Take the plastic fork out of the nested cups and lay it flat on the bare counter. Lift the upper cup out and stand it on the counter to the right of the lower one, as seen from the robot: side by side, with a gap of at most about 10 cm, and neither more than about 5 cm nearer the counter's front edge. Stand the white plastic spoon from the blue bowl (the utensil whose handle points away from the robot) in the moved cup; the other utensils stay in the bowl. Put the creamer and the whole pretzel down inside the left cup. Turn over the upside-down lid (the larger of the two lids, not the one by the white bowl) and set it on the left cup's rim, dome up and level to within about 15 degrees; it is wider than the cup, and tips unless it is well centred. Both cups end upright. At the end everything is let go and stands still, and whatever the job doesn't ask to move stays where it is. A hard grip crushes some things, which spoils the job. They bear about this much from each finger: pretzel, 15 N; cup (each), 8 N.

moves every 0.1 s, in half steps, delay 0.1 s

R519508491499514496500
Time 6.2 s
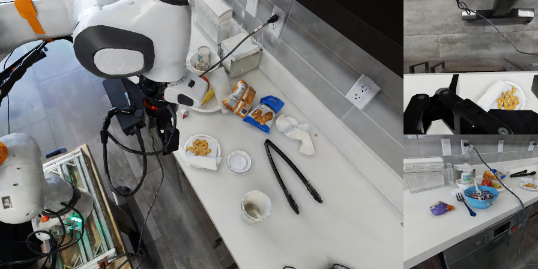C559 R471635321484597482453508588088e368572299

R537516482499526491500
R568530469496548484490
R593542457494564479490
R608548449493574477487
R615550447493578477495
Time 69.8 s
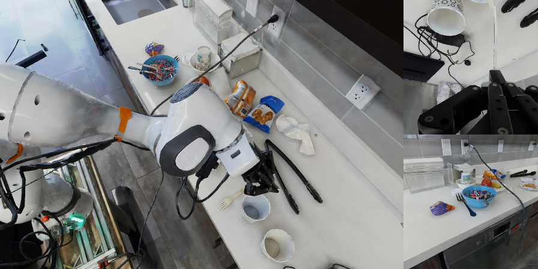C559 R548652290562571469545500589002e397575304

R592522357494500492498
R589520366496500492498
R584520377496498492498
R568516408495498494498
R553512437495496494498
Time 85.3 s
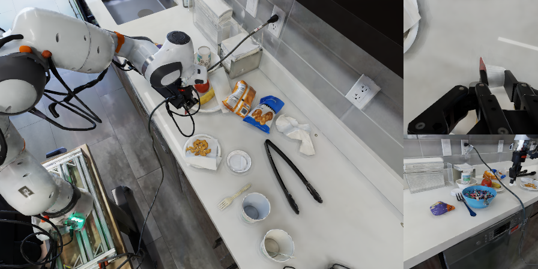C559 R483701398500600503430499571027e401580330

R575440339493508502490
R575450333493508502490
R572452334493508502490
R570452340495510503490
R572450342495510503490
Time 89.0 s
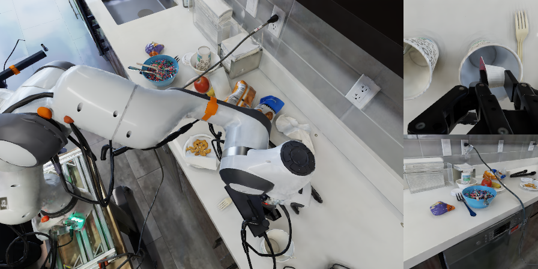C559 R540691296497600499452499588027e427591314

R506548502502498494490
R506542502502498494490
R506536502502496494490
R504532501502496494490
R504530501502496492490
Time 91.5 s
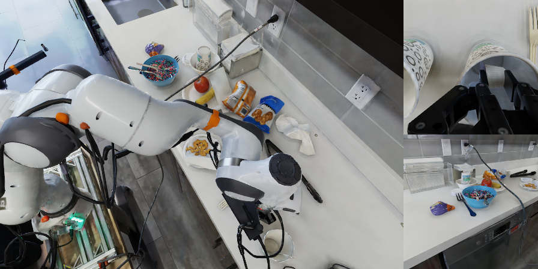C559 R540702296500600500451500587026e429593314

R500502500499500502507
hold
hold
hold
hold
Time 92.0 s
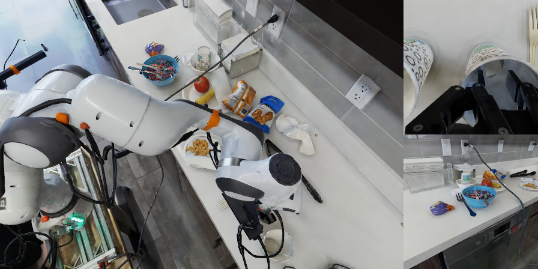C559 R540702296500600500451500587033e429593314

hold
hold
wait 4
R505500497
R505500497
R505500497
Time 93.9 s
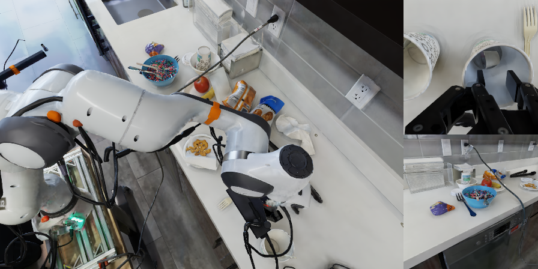C559 R541688296499600499450500587033e428591314

R440446599495516515507
R427476636493520523507
R416494663490522526505
R412498672490524526500
R411496667489526528506
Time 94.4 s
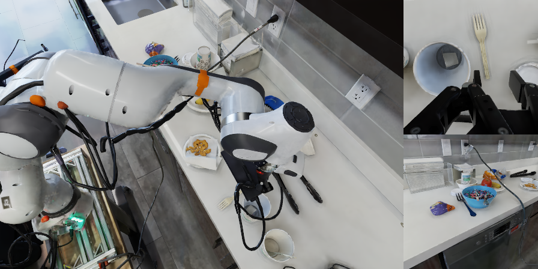C559 R530682319484599497459496591040e423589318

R411492661489526528506
R415506654489528530500
R422526652488528532500
R432570638487532536500
R440608628488534538500
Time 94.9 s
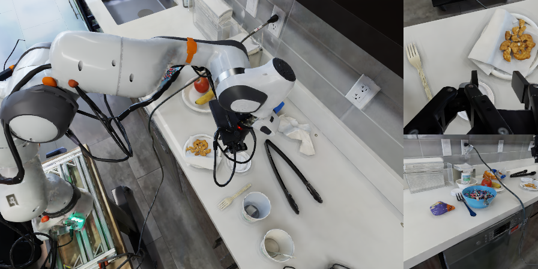C559 R512683349464593494474496597046e424593327

R456628603489534536500
R466632584489532534500
R479604561492524527500
R487572548494520519500
R496534534498514512500
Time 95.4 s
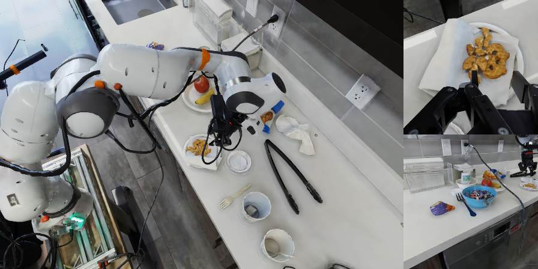C559 R504706362445583494490500599046e434605335

R501508525500510506500
R502494520501508503500
R501490517502508501500
R499492518504508501500
R495496517504506501500
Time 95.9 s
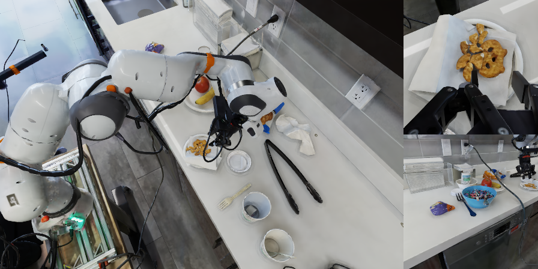C559 R505707364443582495492501600046e437609336

R496498513
R496498507
R497500503
hold
hold
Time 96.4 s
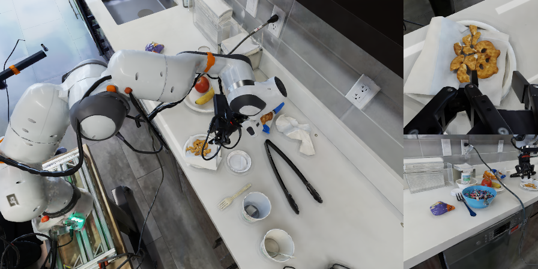C559 R505707365443582497494500600046e437610336

hold
R492510498500504500500
R484520497500508500500
R480528496500510500500
R479532494501510498500
R485528495501508496500
R487522496501506496500
R489516496499504496500
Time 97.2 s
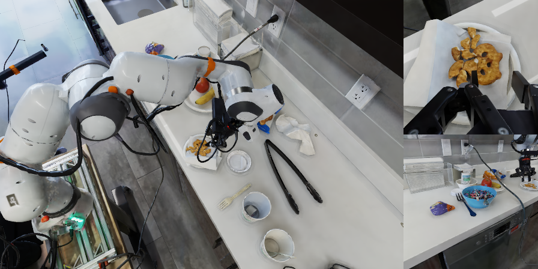C559 R501712365440580499499500600046e437609336

R488512498500502494500
R488512498500502494500
R487512500502502494500
R485514502502500494500
R489510501500500494500
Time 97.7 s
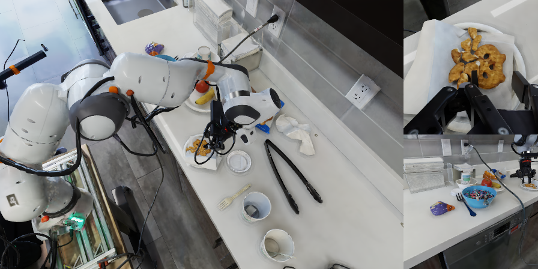C559 R500714365440580500501500600046e436609336

R491506501500500494500
R494502500500500494500
R496500501500500494500
R497498501500500494500
R497500501500500494500
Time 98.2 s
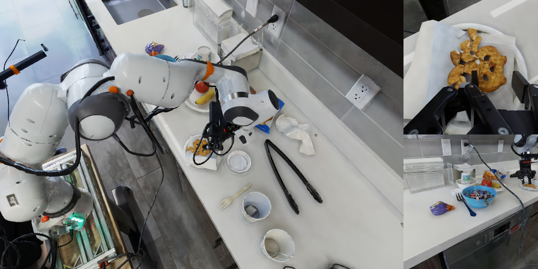C559 R499715365440580500501500600046e436608336

R496498499
R496498499
R497498495
R500500494
R502502494
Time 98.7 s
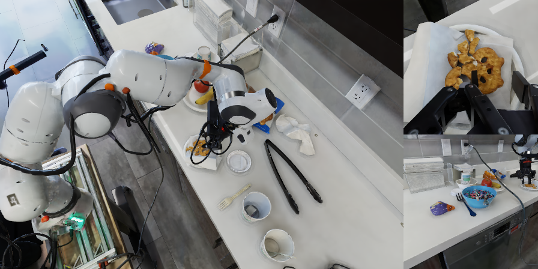C559 R498715365442582501501500600046e434607336

R504502495
R503502497
R504502499
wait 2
R502506501
R500508500
R501508498
R501508498
R501508498
R501508498
R501508498
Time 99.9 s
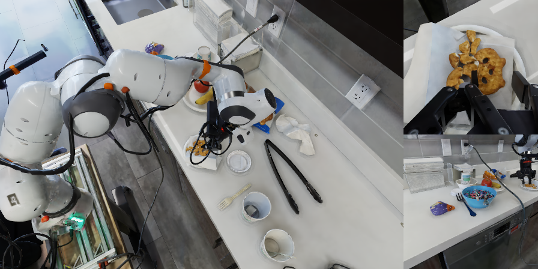C559 R498715365442582500501500600046e434606336

R503506499
R503506499
R503504499
hold
hold
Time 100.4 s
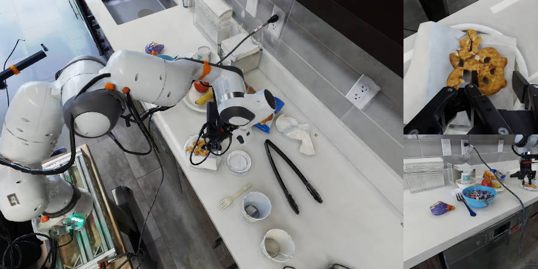C559 R498716365442582500501501600046e434607336

hold
hold
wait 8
R498498499500500500489
R498498499500500500489
R498498499500500500492
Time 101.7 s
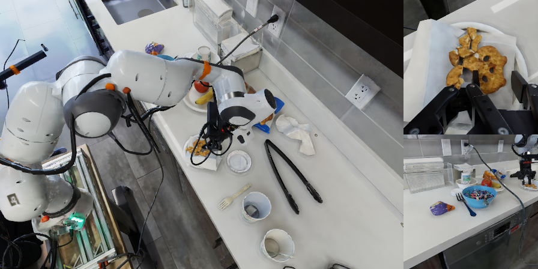C559 R499716365442582500500500600036e435607337

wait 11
R501494504
R504490508
R505482510
R507476513
R505470512
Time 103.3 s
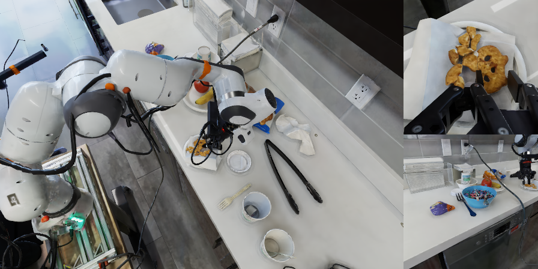C559 R500715365443582500500500600036e434607337

R501464511
R498470508
R496478505
R495484503
R495490503
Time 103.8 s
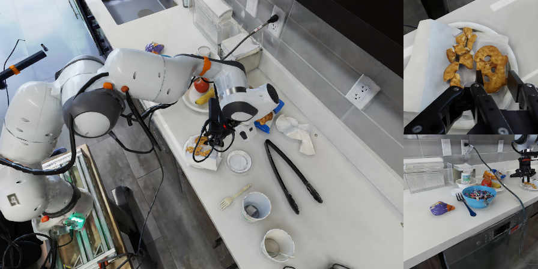C559 R501712366444583500499499600036e434606336

R493490502
R495490503
R495492503
R497494501
hold
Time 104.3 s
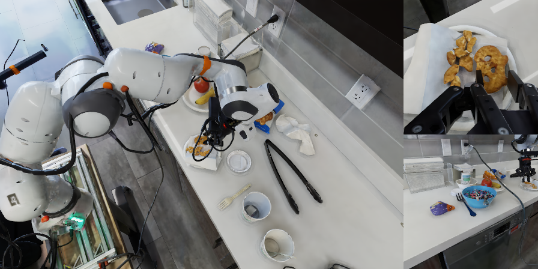C559 R500711366443582500500500600036e434606336

hold
hold
hold
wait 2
R503476499
R503452499
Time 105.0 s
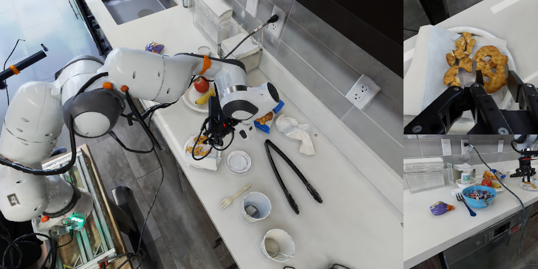C559 R500711367442582500500501600036e434605336

R515422478501500490500
R528402456501500482500
R538390432502500473500
R541388414504500468500
R542396404505498464500
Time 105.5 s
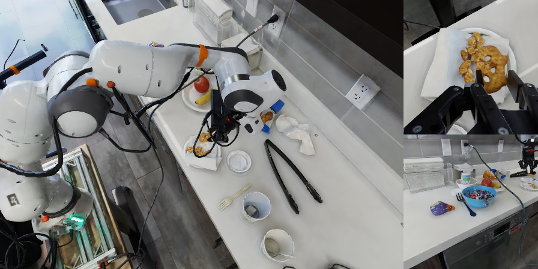C559 R506693359451587498501502600036e429598332

R546408399507496463500
R548428393508494461500
R554442387506492460500
R558464380506492460500
R561480377506492460500
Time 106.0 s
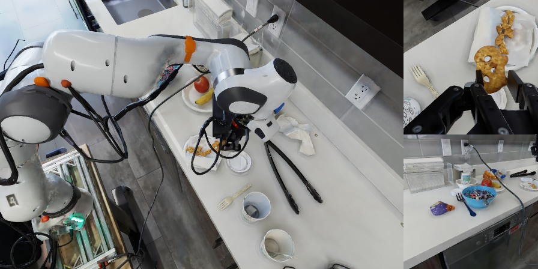C559 R518676339473596499501502600036e420587322

R562498373505492462500
R565510371505490462500
R565516371503490463500
R567518372503490463500
R565516378502492465500
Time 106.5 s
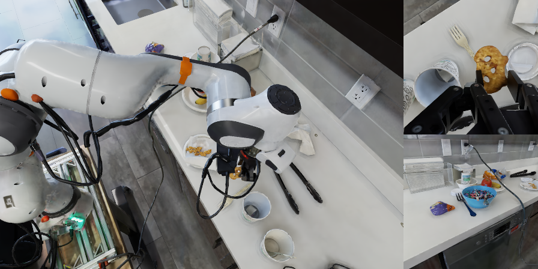C559 R531676314496600500499500600036e416583315

R564514382502492465500
R551512409503492471500
R541510435503492476500
R526508468505492485500
R516506488505494489500
